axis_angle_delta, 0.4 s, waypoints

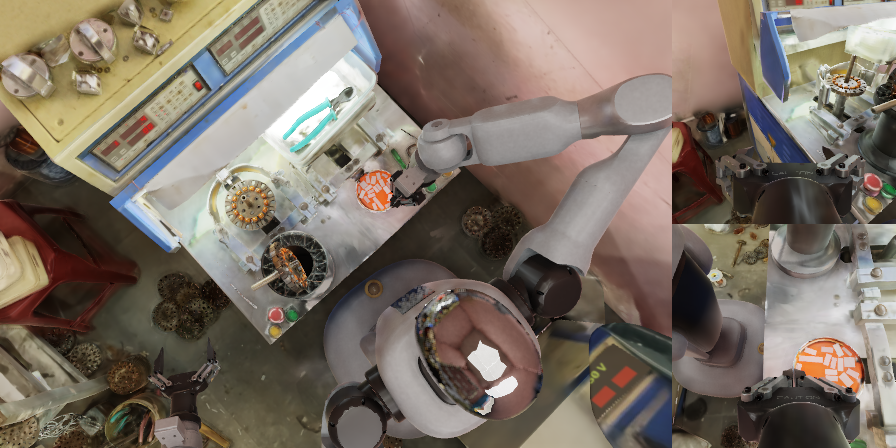R 293 -126 48, -5 34 -94, 99 13 -1, 4. L 295 438 167, 75 -32 -58, -39 -92 0, 101. Camera 189 106 1344, 11 -7 -99, -57 -82 -1

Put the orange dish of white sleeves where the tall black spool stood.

right position: 0.1 0.5 2.4; rotation: 0.50 -0.74 0.45 0.8; gripper: 0.0
